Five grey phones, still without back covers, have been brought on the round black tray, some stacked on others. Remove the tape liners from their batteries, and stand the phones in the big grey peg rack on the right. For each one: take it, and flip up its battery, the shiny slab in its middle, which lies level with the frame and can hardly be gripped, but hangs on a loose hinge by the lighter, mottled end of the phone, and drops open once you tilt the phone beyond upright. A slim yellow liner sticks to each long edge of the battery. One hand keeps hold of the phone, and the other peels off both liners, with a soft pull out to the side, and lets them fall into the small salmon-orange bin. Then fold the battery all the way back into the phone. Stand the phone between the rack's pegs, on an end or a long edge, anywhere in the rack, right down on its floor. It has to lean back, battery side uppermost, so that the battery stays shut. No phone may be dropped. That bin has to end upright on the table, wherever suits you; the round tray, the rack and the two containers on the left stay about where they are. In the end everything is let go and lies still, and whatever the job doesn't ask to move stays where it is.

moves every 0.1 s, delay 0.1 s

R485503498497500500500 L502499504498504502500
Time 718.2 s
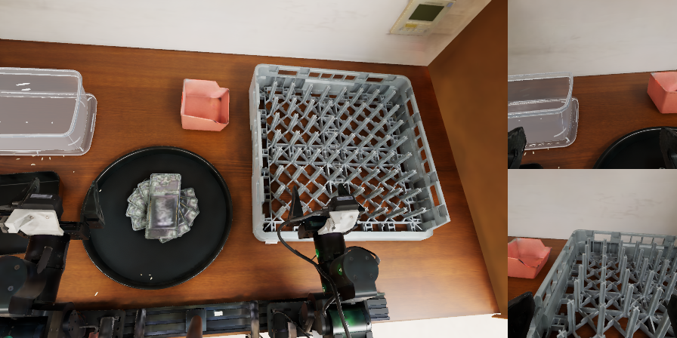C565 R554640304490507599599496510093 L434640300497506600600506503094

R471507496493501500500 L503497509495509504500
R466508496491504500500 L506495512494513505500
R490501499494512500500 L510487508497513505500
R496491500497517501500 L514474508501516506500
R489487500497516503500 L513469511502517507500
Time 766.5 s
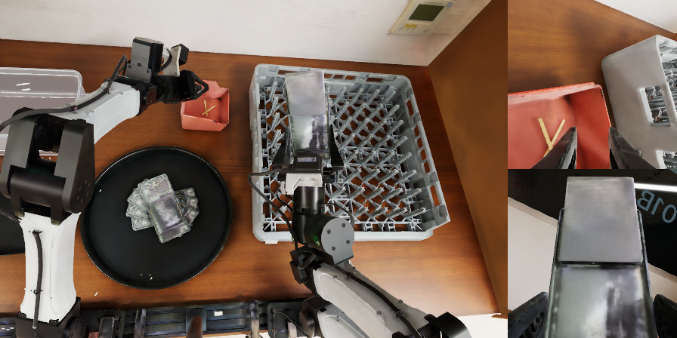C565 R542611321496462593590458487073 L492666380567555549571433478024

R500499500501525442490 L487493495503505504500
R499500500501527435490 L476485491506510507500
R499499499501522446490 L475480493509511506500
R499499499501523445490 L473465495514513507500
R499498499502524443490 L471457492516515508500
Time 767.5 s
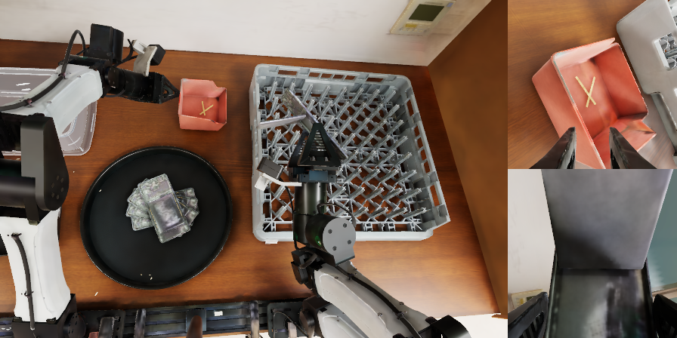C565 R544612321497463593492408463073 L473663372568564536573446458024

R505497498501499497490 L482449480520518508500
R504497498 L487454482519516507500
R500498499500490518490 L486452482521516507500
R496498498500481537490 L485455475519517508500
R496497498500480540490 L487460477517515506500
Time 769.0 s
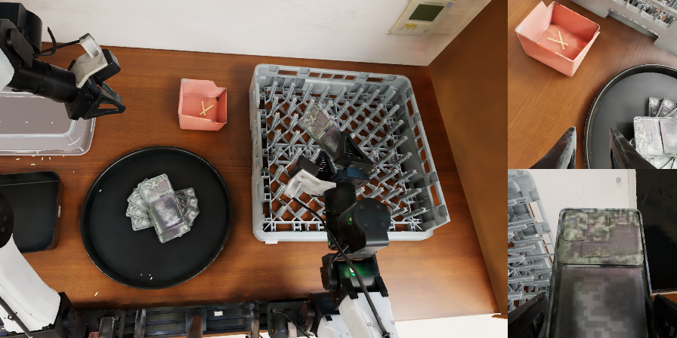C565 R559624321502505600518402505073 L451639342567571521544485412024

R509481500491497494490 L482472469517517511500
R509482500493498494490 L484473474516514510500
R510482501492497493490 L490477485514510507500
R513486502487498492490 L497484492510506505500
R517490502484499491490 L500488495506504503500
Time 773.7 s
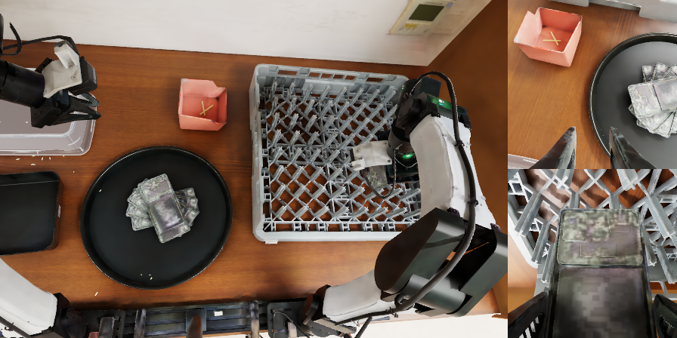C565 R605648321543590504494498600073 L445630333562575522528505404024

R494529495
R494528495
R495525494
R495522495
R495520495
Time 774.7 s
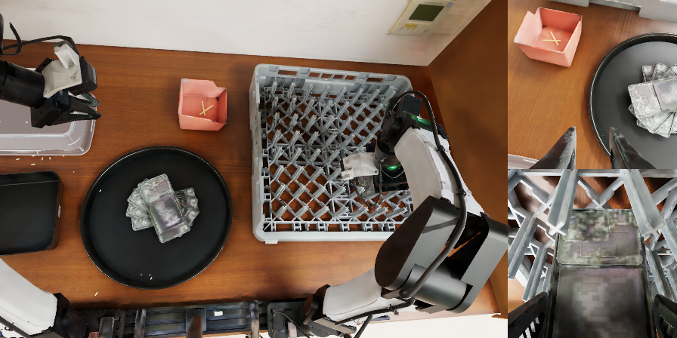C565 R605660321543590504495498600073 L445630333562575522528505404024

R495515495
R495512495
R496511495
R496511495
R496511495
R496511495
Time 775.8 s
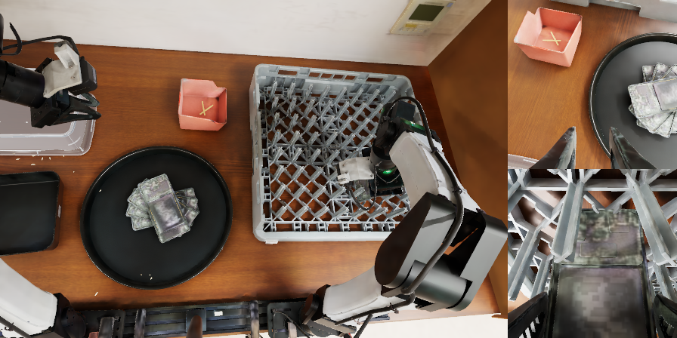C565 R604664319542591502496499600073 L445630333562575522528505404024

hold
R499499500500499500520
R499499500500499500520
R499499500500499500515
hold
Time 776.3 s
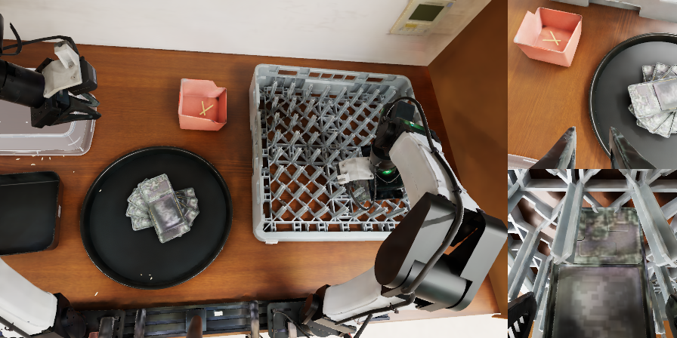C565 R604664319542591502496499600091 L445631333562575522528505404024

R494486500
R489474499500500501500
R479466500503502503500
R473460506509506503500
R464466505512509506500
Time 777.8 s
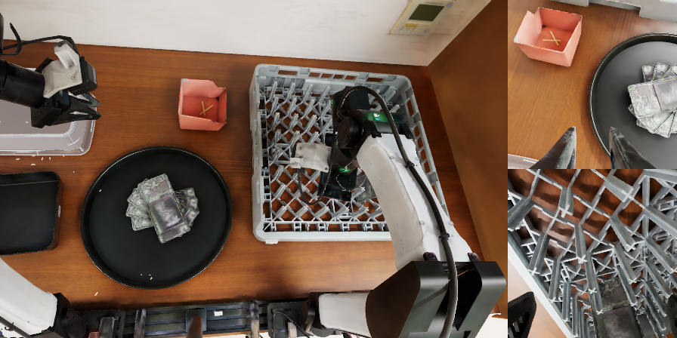C565 R566651315519597512519484597092 L445631333562575522528505404024

R449493490507515517500
R450494491507515517500
R450493492507515517500
R451493492507515518500
R451494492507515518500
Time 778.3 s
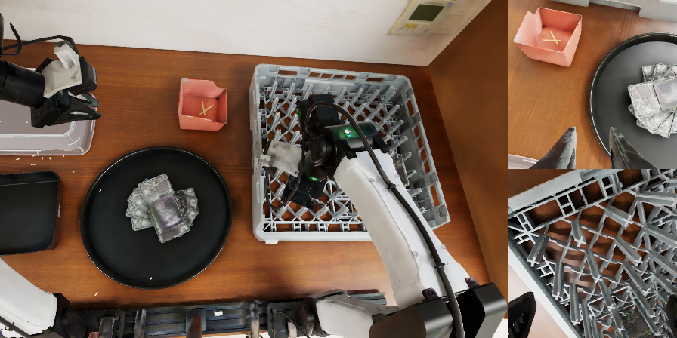C565 R546650312505598520534480592092 L445631333562575522528505404024

R451496491506515518500
R452497491505515517500
R454502491505515517500
R455505491505515517500
R458507489504515516500
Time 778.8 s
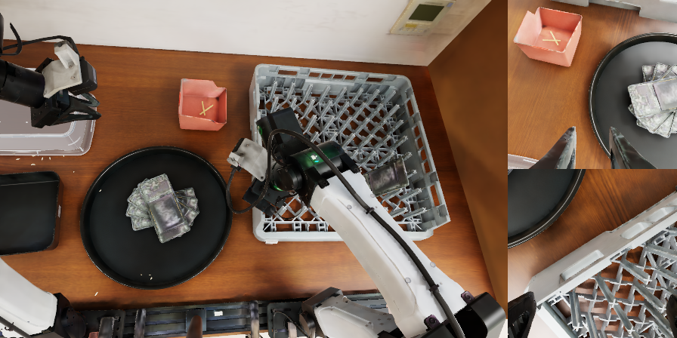C565 R527650310491595531549477584092 L445631333562575522528505404024

R459509490503515516500
R461511491504515516500
R463512492504515515500
R465513492504515513500
R465512493504516513500
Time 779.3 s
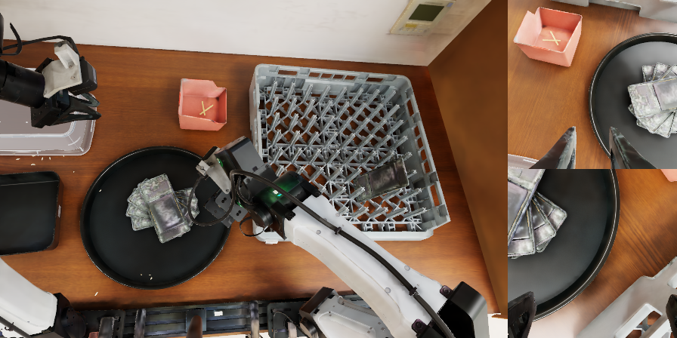C565 R508656306477589540563482576092 L445631333562575522528505404024

R466515494504516512500
R467519495503516511500
R468521495503516511500
R468520496503516511500
R470520497504516511500
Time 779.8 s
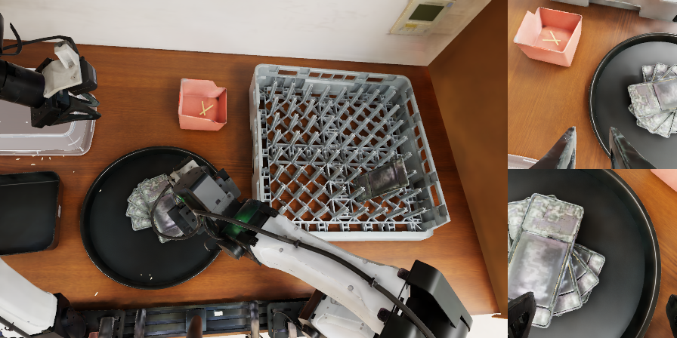C565 R490662303467580551575489565092 L445631333562575522528505404024

R473519498504515510500
R480518499503514508500
R486514500502512506500
R491513501502511505500
R492511502502509504500
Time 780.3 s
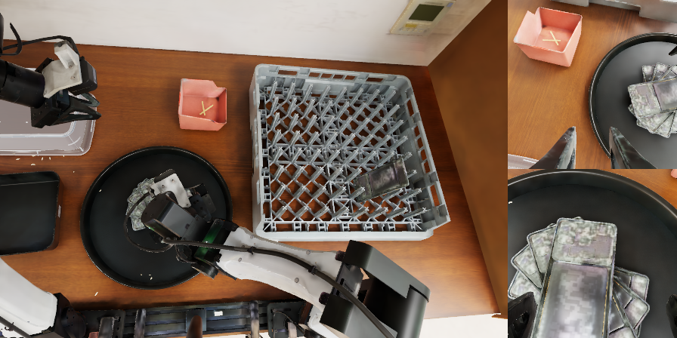C565 R478669301465572559584496555092 L445631333562575522528505404024

R494511502502507504500
R496510502502506503500
R497509501502505502500
R497509500501505501500
R497509500501504501500
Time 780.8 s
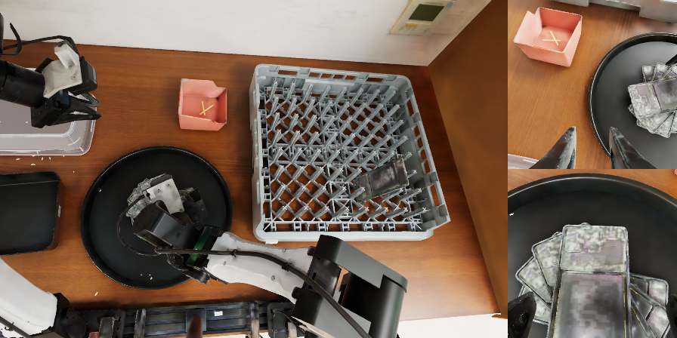C565 R474672301465569563587499549092 L445631333562575522528505404024

R496508501502504502500
R497505502502504502500
R500505501501503500500
R502503501
R502502502
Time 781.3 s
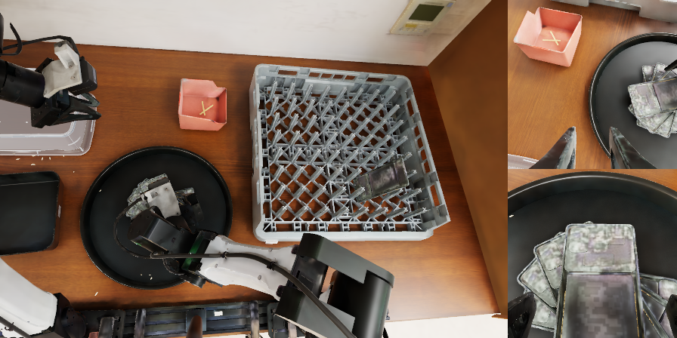C565 R473674300465567565588500547092 L445631333562575522528505404024

R501502502
R501502501
R501502501
hold
hold
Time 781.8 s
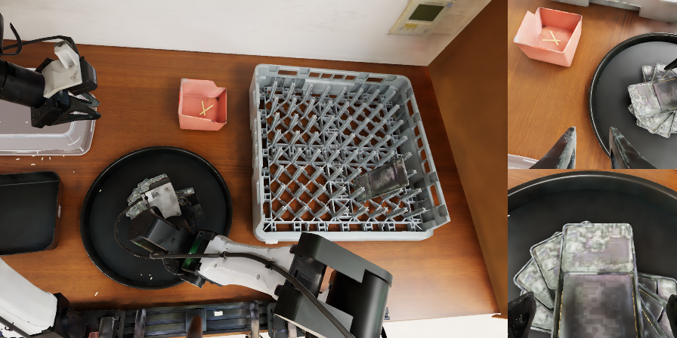C565 R473675301466567566589500546092 L445631333562575522528505404024

hold
R499505501499499500500
R499509502
R499512502499499498500
R500513501498498497500
R500511501498498498500
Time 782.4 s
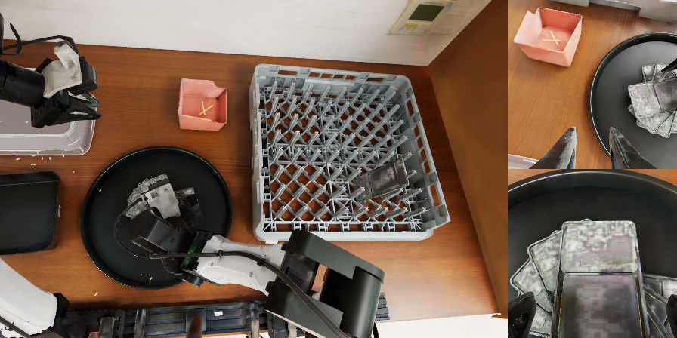C565 R472677301467567566589500545092 L445631333562575522528505404024

R498508502
R498508501
R499509501
R500506500499498498500
R500505500498498498500
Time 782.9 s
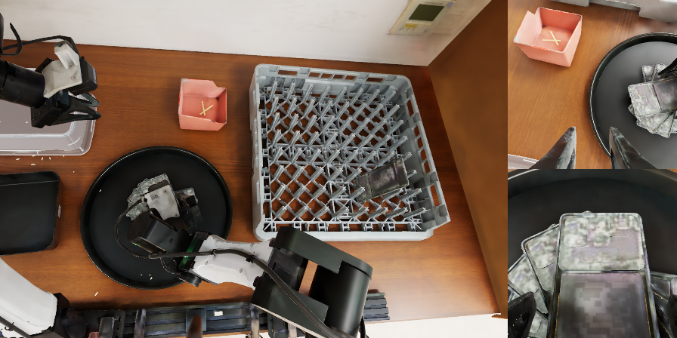C565 R472680301467567566589499546092 L445631333562575522528505404024

R500503500
R500502500
hold
hold
hold
hold
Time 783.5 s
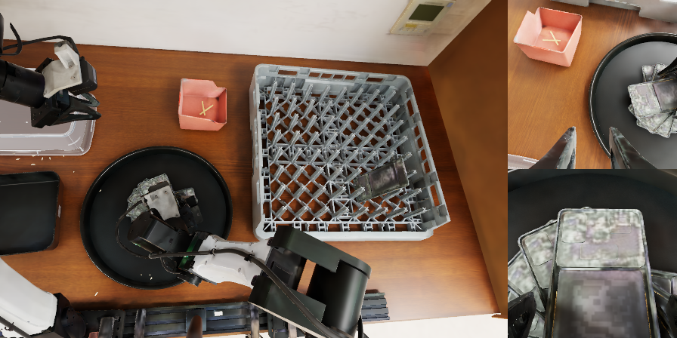C565 R472681301467568566589498546092 L445631333562575522528505404024

hold
R498499500
R498499500
R498499500
R498498500
R498498500
R498496500
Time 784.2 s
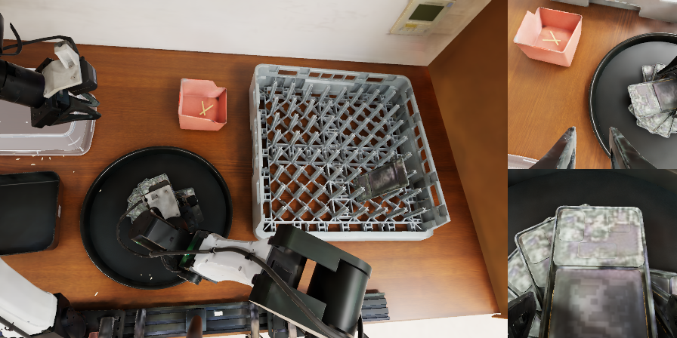C565 R473681301467569565588498547092 L445631333562575522528505404024

R498494499
R498495499
R498495500
R498494500
R498495500
R498494500
R498495500
R498495500
R499495500
R499495500
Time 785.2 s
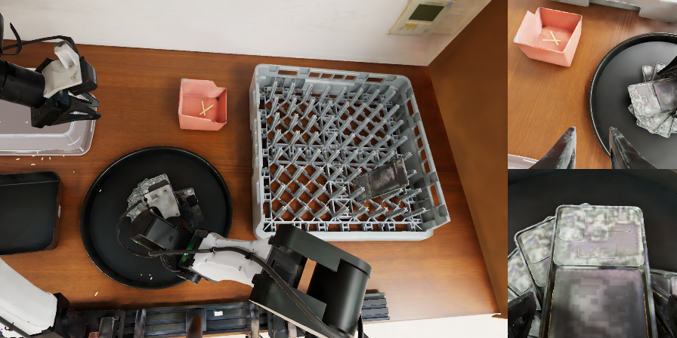C565 R472681301468570564588498547092 L445631333562575522528504404024

R499496500
R500497501
R501498502
R501499502
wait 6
R501499501501500500462
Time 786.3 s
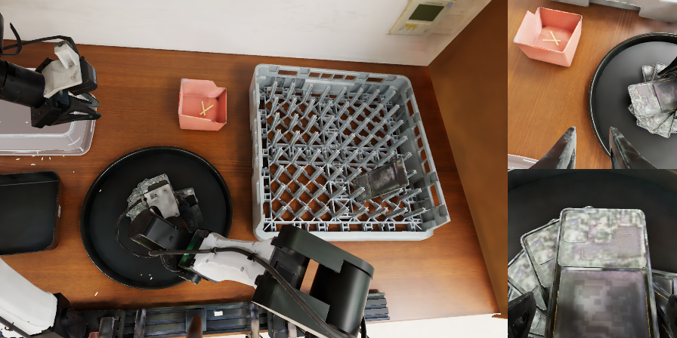C565 R472681301466569564588499547092 L445631333562575522528504404024

R501499501501500500462
R501500500501500500482
R500500500501500500482
R501500500501500500482
R502488501502500502490
R504477502504500503490
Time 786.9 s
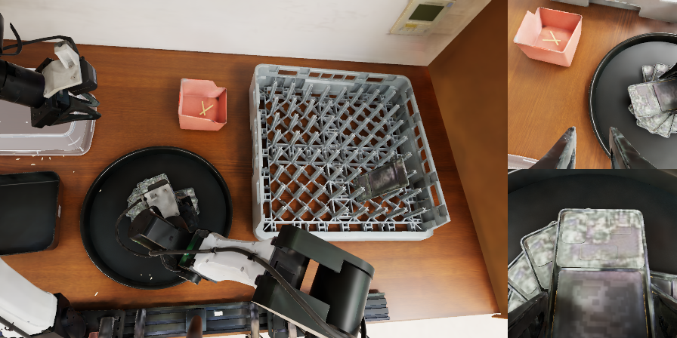C565 R472680301466569564588499547073 L445631333562575522528504404024

R511467506509501503490
R518465509514501501490
R528470513518502497490
R534474517521503494490
R530483515517503492490
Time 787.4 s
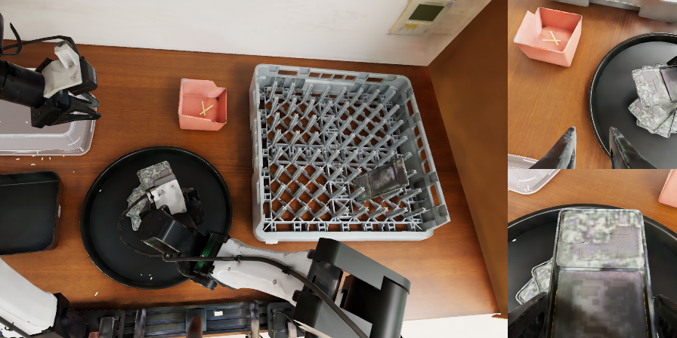C565 R476667304462555574589499546073 L445631333562575522528504404024

R530483515518503491490
R531480515519502491490
R528484513516502492490
R529483513517503491490
R530482514519502491490
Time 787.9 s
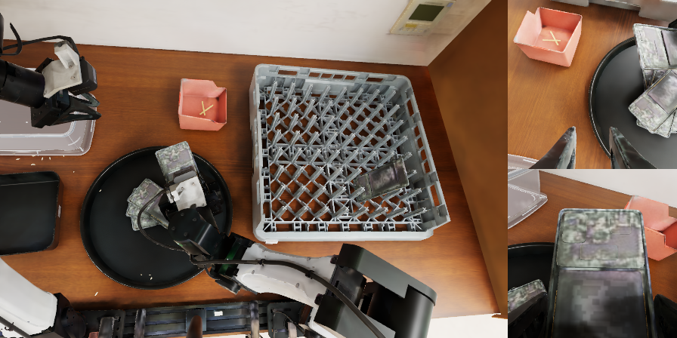C565 R486657311466535587591487540073 L445631333562575522528504404024

R526487511515502490490
R527487511515502488490
R527483512517502490490
R523488511514501490490
R522492511514501488490
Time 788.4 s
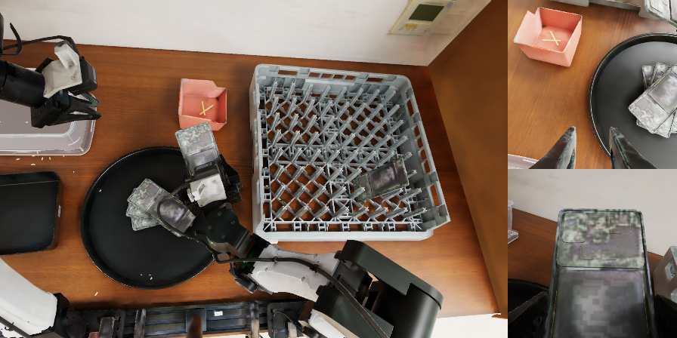C565 R496645317472511595593478529073 L445631333562575522528504404024

R522490511516499488490
R516497509512498488490
R503510503509497463490
R493514499510497442490
R491512498513499428490
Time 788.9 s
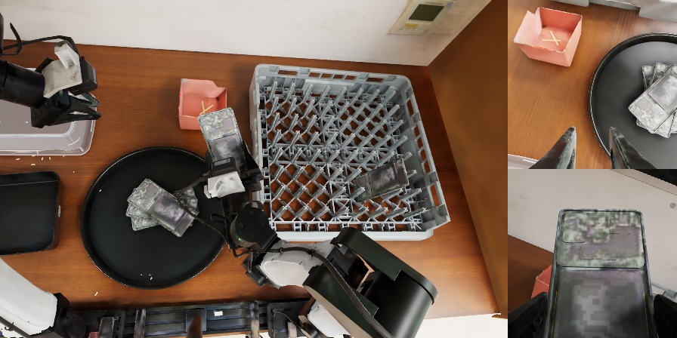C565 R506638322479494597590459517073 L445631333562575522528504404024

R492512498515500420490
R493512499516501417490
R493512498517501415490
R493511499517501414490
R493511499517501414490
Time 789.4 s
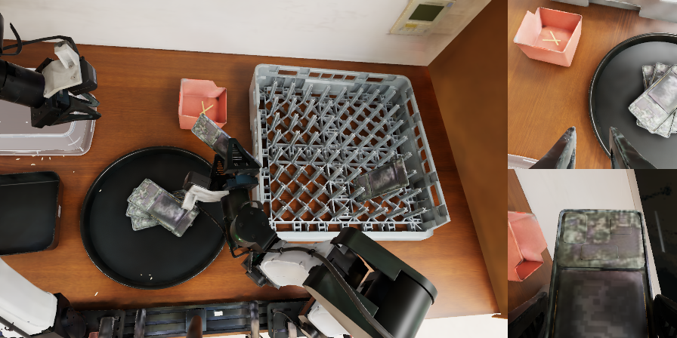C565 R506638322478493597521402498073 L445631333562575522528504404024

R496511500513492436490
R498511502506482459490
R499509501500476478490
R493502498498471490490
R485503494493474494490 L513505496500503501500
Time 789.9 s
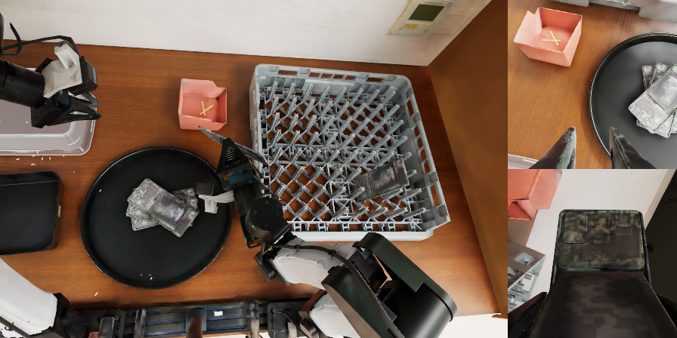C565 R510641325469500595460409487073 L445631333562575522528504404024

R483508492489479495490 L527510493499506503500
R482504492489484498490 L535514489498507504500
R486497497490489501490 L537515485497507505500
R487493501489492502490 L535513484498506506500
R488491502490494502490 L533509484499506506500
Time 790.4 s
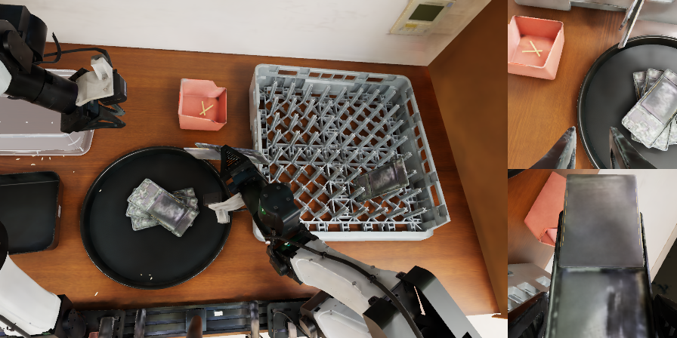C565 R510648323455523586452412498073 L457636331563577514518503402024

R489490503489496502490 L533509484499506506500
R490492503488496502490 L533510484499506507500
R490491504489497503490 L531510485499505507500
R490492504487497503490 L531513485499505506500
R490493504486497502490 L528515487499504506500
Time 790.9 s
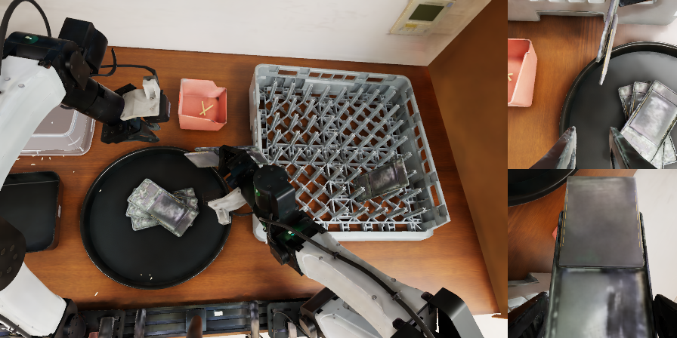C565 R509651323457542580447417515073 L473641327559581505506502400024

R490492504489497503490 L521514488498503505500
R489492504489497503490 L514517491498501505500
R490496503487497502490 L508521494498500504500
R490500503487497502490 L506523494498499504500
R489499504491497503490 L504519495498499504500
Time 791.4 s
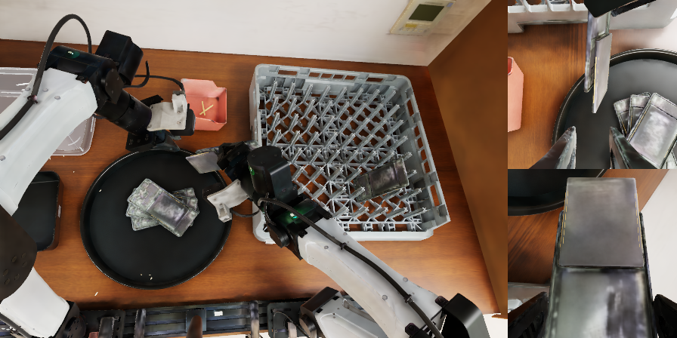C565 R510651323460558571443424530073 L482646325557582502500503400024

R489499503494497504490 L502518495497499503500
R490498502496497504490 L500517496497499503500
R491499502497497504490 L500519496497499503500
R491499502497497503490 L500520496497499503500
R491499501497497503490 L500520495497499502500
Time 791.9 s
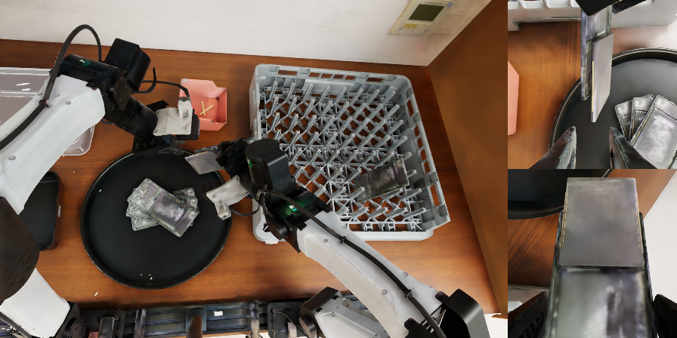C565 R509651323460561568443425533073 L483649325556583502500503400024

R493499501497498503490 L500520495497499502500
R495499500498499502490 L500517495497499502500
R498500500 L499514495497500503500
L499511495498500502500
L499510495498500502500
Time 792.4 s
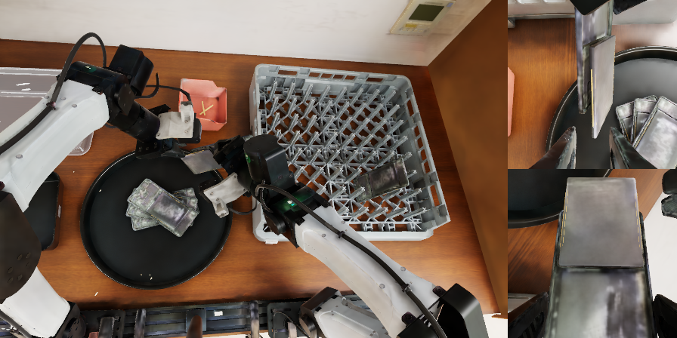C565 R507651324457562566444424534073 L484652325556583502500502400024

L499510495498500502500
L499509495498500502500
L499507497
L499505498
L499503499
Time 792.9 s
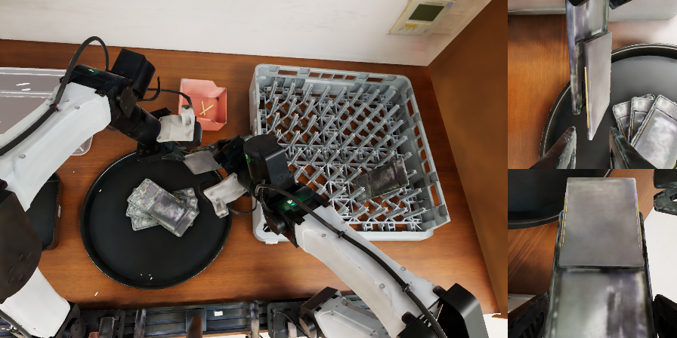C565 R507651324457562566444424535073 L484654324555584501500501400024

L499502500
hold
hold
hold
hold
